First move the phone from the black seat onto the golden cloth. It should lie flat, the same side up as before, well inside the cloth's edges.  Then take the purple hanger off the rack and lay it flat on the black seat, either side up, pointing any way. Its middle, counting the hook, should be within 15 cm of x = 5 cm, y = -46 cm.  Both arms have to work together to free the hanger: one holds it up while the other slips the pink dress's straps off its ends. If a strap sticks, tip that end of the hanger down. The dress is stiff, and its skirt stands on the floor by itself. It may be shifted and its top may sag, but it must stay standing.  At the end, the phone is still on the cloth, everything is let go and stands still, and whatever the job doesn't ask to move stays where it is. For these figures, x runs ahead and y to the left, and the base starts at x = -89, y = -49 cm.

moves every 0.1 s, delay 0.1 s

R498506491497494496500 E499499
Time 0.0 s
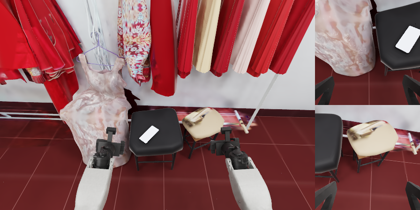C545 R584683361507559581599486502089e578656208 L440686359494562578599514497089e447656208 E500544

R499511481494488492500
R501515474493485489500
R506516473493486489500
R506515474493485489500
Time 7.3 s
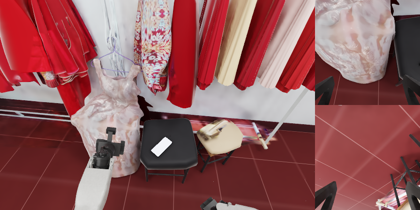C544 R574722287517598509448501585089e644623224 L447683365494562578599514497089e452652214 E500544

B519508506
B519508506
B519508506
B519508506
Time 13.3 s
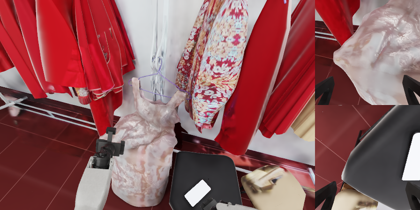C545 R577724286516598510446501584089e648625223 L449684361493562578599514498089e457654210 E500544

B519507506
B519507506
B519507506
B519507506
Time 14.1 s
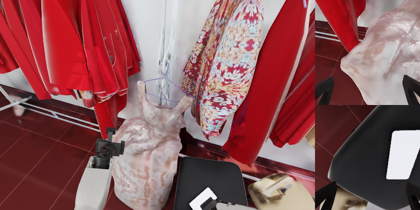C545 R569723286517598509447501585089e640624223 L442683363494562578599514497089e448653212 E500544

B519507507
B519507506
B519507506
B519508506
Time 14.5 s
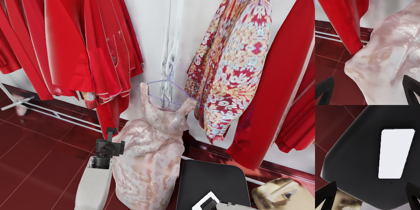C545 R570724289517598509448501585089e640625225 L443685367494562579599514497089e448654216 E500544

B519508506
B519508506
B520507507
B520507507
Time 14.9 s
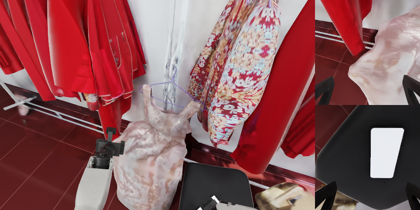C545 R572725285517598509447501585089e642626222 L444685362493562578599514498089e451655210 E500544

B520507506
B519507506
B519508506
B519508506
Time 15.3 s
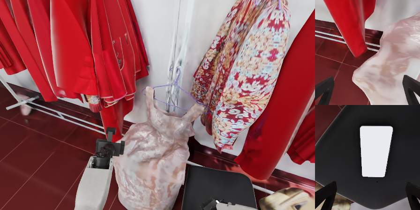C544 R570723289517598509447501585089e641624225 L443683366494562578599514497089e449653215 E500544

B519508506
B515506504
B510504502
B505502501
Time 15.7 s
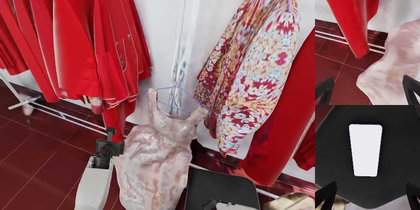C546 R570724286517598509447501585089e640625222 L443685363494562578599514497089e449654212 E500544

hold
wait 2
R507514500
R513528501
R513527501500501499500
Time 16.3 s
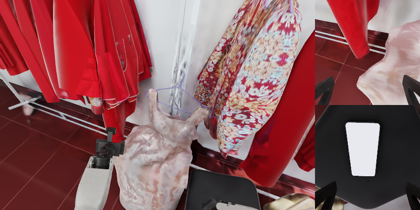C546 R571727287517598510447500585089e640626222 L443685363494562578599514497089e449654211 E500544

R511526498
R508525499
R509525499500501501500
R507516497
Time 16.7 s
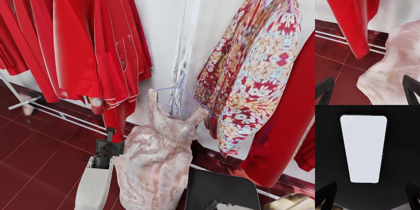C546 R576737288517598511448500585089e638628221 L443685363494562578599514497089e449654211 E500544

R505513497
R504512500
R504513501
R504511500
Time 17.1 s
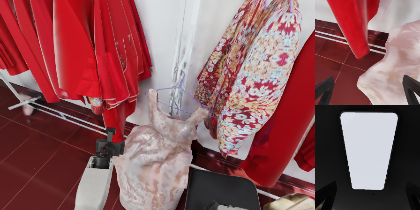C546 R579742287517598510448500585089e636629221 L443685363494562578599514497089e449654211 E500544

R502509499
R502508499500501500500
R502508499
R502508500
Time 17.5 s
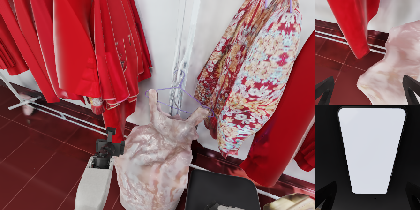C546 R580746287518598510448501586089e635630221 L443685363494562578599514497089e449654211 E500544

R502507500
R501504500
R499502499
hold
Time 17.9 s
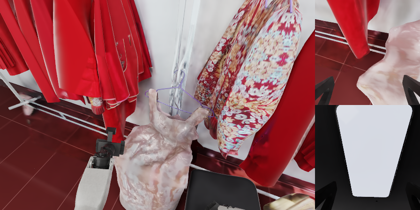C546 R581747287518598510449501586089e634630221 L443685363494562578599514497089e449654211 E500544

hold
hold
hold
hold
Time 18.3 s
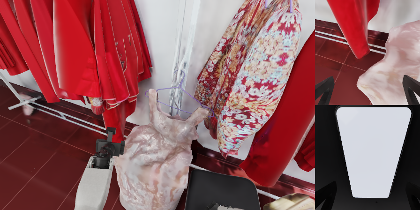C546 R581748287518598510449500586089e634631221 L443685363494562578599514497089e449654211 E500544

hold
R500503500
R499506499
R499507498
R498507498
R498507499499500501500
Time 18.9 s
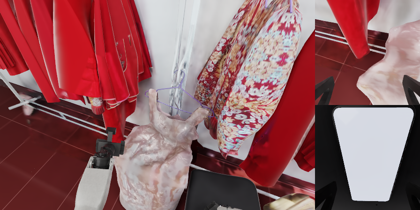C546 R581749287518598510449500586089e633631221 L443685363494562578599514497089e449654211 E500544

R499506499
R500506499
R500507500
R500507500
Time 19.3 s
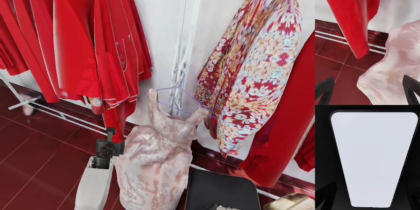C546 R580752287517598509449500586089e632632221 L443685363494562578599514497089e449654211 E500544

R499507500
R499507500
R499506500
R499506500
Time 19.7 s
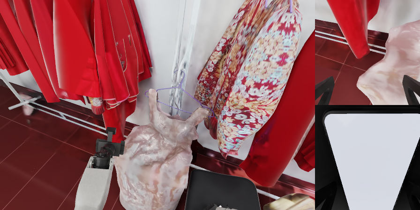C546 R580755287517598509449501586089e631633221 L443685363494562578599514497089e449654211 E500544

R499507500
R500500500
R500500500
R501500500
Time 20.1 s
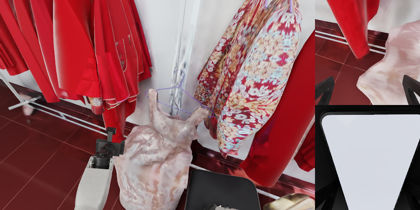C546 R580755287517598509450500586088e630634221 L443685363494562578599514497089e449654211 E500544

R501500498
R501500498
R501500499499500499473
R501500499499500499473
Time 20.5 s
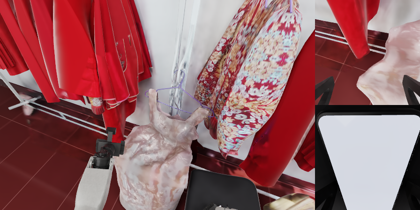C546 R580755287516598510450500586083e630634221 L443685363494562578599514497089e449654211 E500544

R501500500500500500485
R501500500500500500488
R500500500500500500488
R500500500500500500488
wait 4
R503488494
R506476488
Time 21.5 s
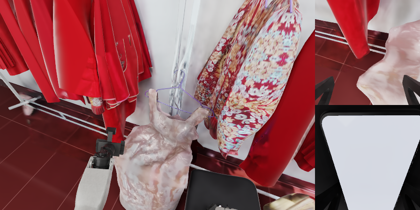C546 R580755287516598509450500586075e631633220 L443685363494562578599514497089e449654211 E500544

R520476484501503499490
R534484484500506499490
R540490482500507499490
R527493490500504499490
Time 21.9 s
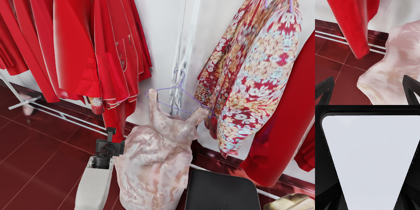C546 R586748279517598508453501588075e638628216 L443685363494562578599514497089e449654211 E500544

R525494491500503499490
R527496489500504500490
R533493489501504500490
R530495492501503499490
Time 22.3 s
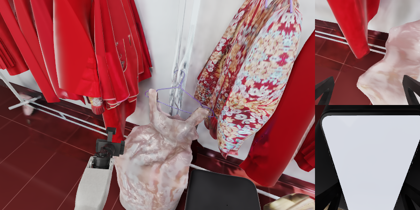C546 R595746275516598507458500591075e644622212 L443685363494562578599514497089e449654211 E500544

R531498489500503499490
R530499490500503500490
R535499489500503500490
R528499491
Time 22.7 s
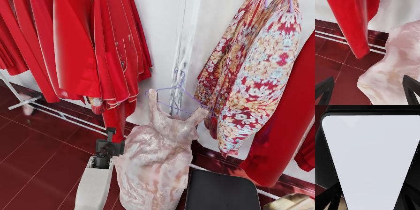C546 R607745271517598507462500592075e649617209 L443685363494562578599514497089e449654211 E500544

R530499491500502499490
R532499491500503499490
R537498490501504500490
R529498491
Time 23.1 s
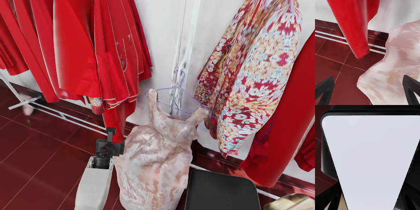C546 R617745267517598506465500594075e653612206 L443685363494562578599514497089e449654211 E500544

R531499489500502498490
R531499489500502499490
R536499490500503500490
R529499492
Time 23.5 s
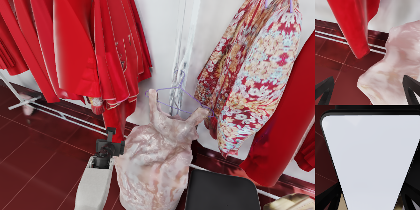C546 R628745263517598506468500595075e656607204 L443685363494562578599514497089e449654211 E500544

R532499493500503498490
R532499494501503500490
R537498494501503500490
R545499496499503499490
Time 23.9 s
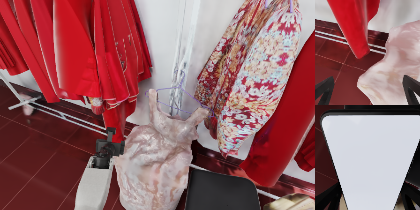C546 R639746260517598505472500596075e659603203 L443685363494562578599514497089e449654211 E500544

R545499501500504498490
R540499506501504499490
R536499513501503500490
R537500517500503500490
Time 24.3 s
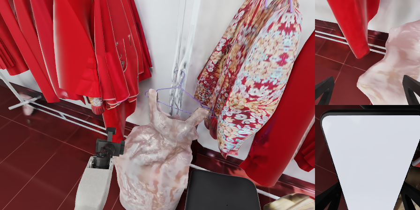C546 R655746258518598503477502597075e661600203 L443685363494562578599514497089e449654211 E500544

R538500521501503499490
R524499518502502499490
R522500517501503500490
R524502517500503501490
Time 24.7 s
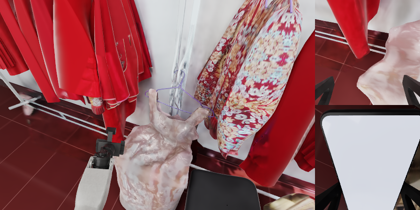C546 R668746263520598502480502598075e660600205 L443685363494562578599514497089e449654211 E500544

R533502521501503500490
R525499517501502499490
R525499518501503499490
R528501519501503500490
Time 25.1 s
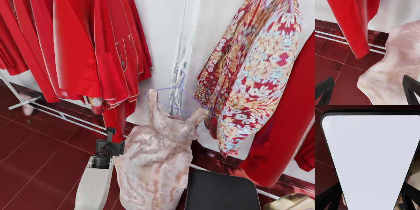C546 R677748268519598501483502598075e658604208 L443685363494562578599514497089e449654211 E500544

R536501522501504499490
R523499517
R521500517501502500490
R520504516501502501490
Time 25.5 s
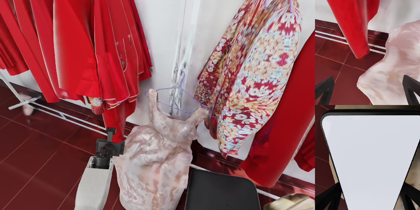C546 R689748273519598501486502599075e656607212 L443685363494562578599514497089e449654211 E500544

R525504515501503499490
R519502515
R508501511
R503505508
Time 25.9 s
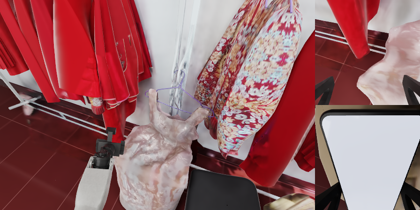C546 R696750277519598500489502599075e652612216 L443685363494562578599514497089e449654211 E500544

R501509505
R504509505
R500508506
R500507506
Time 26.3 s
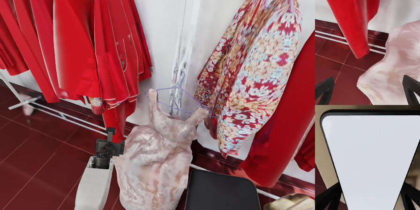C546 R698752278520598501489501599075e650615219 L443685363494562578599514497089e449654211 E500544

R501507505
R502507505
R501505505
R500502505
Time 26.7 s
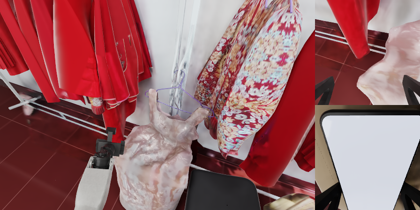C546 R697756278519598501489501599075e647619221 L443685363494562578599514497089e449654211 E500544

R500500504
R502498504
R503498503
R502498504
R502498503
R501498503
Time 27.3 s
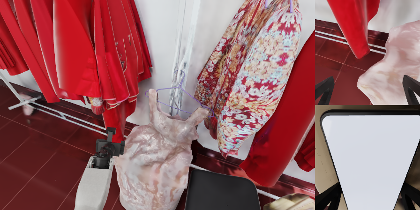C546 R696757279519598501489501599075e646620221 L443685363494562578599514497089e449654211 E500544

hold
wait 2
R501503500
R501506500
R500506501
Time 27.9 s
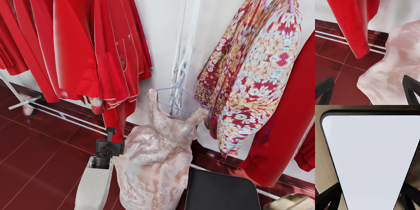C546 R698757279520598501489501599075e645620222 L443685363494562578599514497089e449654211 E500544

R497507501
R496509501
R495508501
R496508500
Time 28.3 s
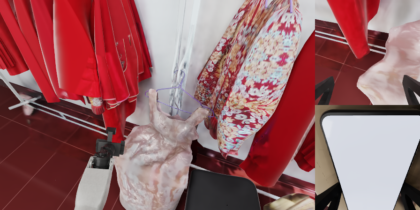C546 R699758279520598501489501599075e643622224 L443685363494562578599514497089e449654211 E500544

R496509501
R498508501
R495510500
R500500500
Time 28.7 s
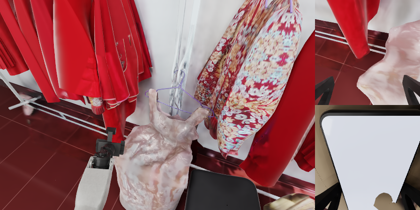C546 R700759280520598501489501599075e641624227 L443685363494562578599514497089e449654211 E500544

R500500500
R499501499
R498503498
R497503497
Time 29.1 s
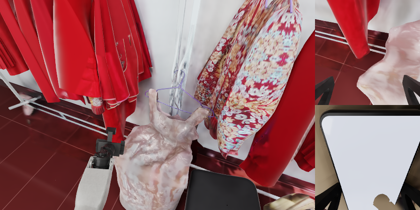C546 R701759281520598502489500599075e640624227 L443685363494562578599514497089e449654211 E500544

R497503497
R497502498
R497502498499500500516
R498502499499500500515
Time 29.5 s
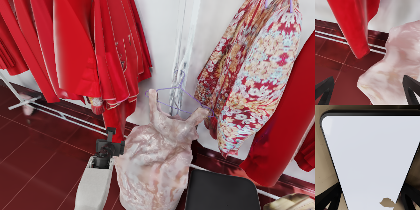C546 R701759281520598502489500599076e640624227 L443685363494562578599514497089e449654211 E500544

R498501500500500500513
R498501499
hold
hold
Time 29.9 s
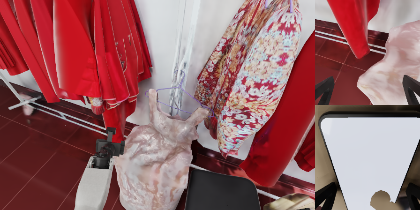C546 R701759281520598502489500599089e641624227 L443685363494562578599514497089e449654211 E500544

hold
R499488499
R498486499
R498476496
R495469492
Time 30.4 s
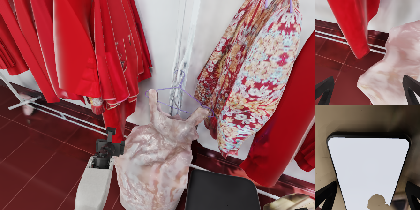C546 R697757281519598502488501599089e645620223 L443685363494562578599514497089e449654211 E500544

R490473494
R483473490
R487481492
R471477492
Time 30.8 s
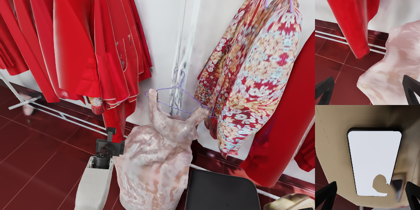C546 R692746278520598501489501599089e655608214 L443685363494562578599514497089e449654211 E500544

R469468488
R474474494
R497488494
R509497497
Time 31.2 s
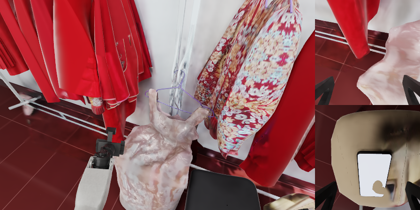C546 R681738276519598501488501599089e662598209 L443685363494562578599514497089e449654211 E500544

hold
hold
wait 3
R488491501503504503500
R476482501507508506500
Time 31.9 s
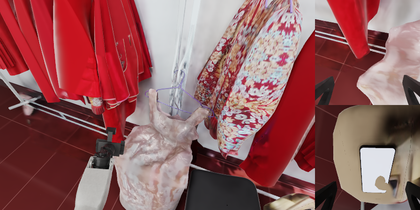C546 R682737276519598502490500599089e662596209 L443685363494562578599514497089e449654211 E500544

R472479498508508507500
R479478493506507505500
R477478494506508506500
R474478497507508506500
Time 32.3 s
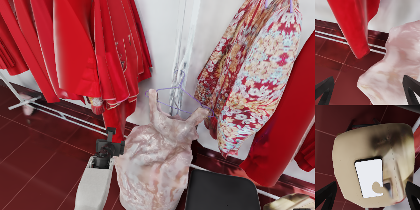C546 R670729277511599511503489599089e666588206 L443685363494562578599514497089e449654211 E500544

R475478497507508506500
R475478496507508506500
R476479496507507506500
R475478497507507506500
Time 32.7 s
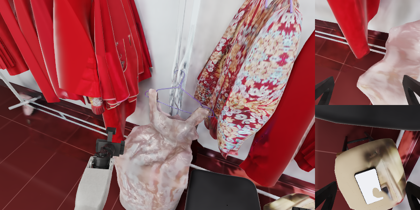C546 R658721278503598522516478596089e670578206 L443685363494562578599514497089e449654211 E500544

R474477497507508507500
R474478497507508506500
R475478498507508506500
R474478498507508506500
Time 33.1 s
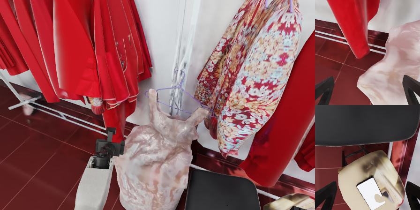C546 R648712278497595533530470590089e672568207 L443685363494562578599514497089e449654211 E500544

R475479498507507506500
R474478499507507507500
R472478498507508507500
R473479497507508506500
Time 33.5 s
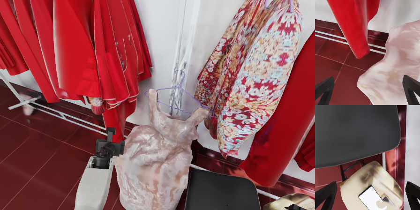C546 R637702280493589544544463582089e673561210 L443685363494562578599514497089e449654211 E500544

R472479499507508507500
R472478499507508507500
R474478500507508507500
R473478500508508507500
